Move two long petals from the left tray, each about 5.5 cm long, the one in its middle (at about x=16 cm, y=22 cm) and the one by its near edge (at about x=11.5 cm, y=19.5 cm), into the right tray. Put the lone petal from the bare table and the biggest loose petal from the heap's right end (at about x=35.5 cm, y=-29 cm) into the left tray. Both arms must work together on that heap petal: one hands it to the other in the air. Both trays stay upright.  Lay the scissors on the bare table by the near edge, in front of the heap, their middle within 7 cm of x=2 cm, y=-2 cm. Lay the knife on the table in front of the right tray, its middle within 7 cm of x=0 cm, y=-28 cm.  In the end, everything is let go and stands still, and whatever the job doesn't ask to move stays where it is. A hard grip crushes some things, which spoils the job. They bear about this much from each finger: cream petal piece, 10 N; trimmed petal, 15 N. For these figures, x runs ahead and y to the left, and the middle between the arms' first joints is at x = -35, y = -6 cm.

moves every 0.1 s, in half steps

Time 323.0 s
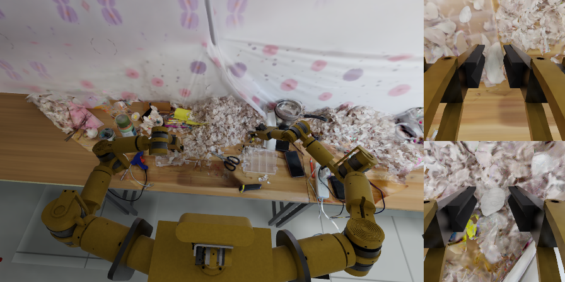C559 R567797446474576559586491550040e641720343 L456780400505596529600498491023e390714365

R498498498502500498495 L610484446517528489500
R496498500502500500495 L615494452517532491500
R500502500500500500495 L618496462519532489500
R500500500498500500495 L620498471519532489500
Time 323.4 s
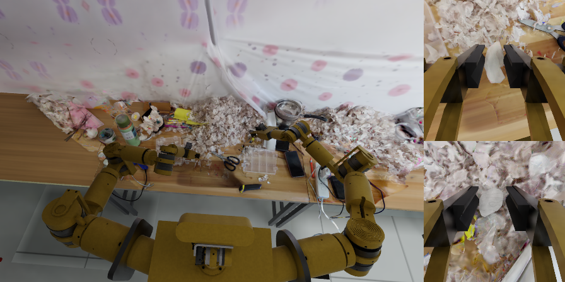C559 R568796446474576559586490550033e641720343 L484777392523588541594492466024e401717364

R500500500500500500495 L621502479517532491500e549528482
R500500500500500500495 L622502489519530489500e545530481
R500500500500500500495 L625506487517530489500
L620508493517530491500
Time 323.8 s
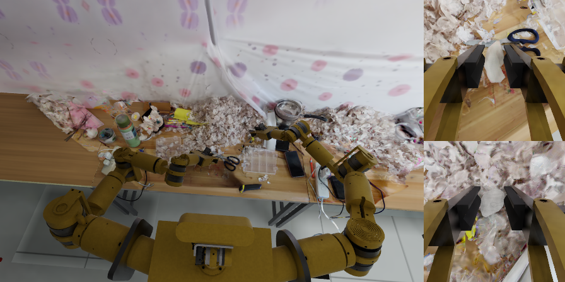C559 R567796446474576559586491550029e641720343 L511776390540579546582491443024e410721360

L620506501519530489500
R500496500500500500495 L619510508519530489500
R500492500500500500508 L617514512519528489500
R500480500 L615514514519528491500
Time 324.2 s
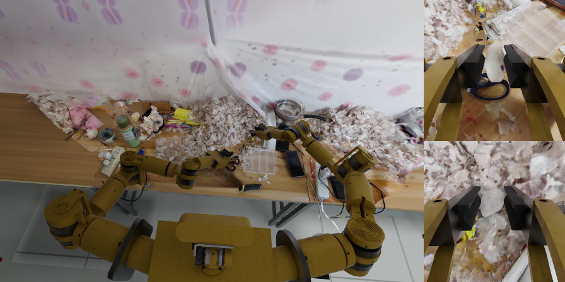C559 R567796446474577559586491550029e641720343 L538778392558567546566494425024e417724357

R502472502 L613516514517528491500
R500468504 L601518517513522491500
R500468504 L587526518510516495500
R500476502 L575532517506508498500
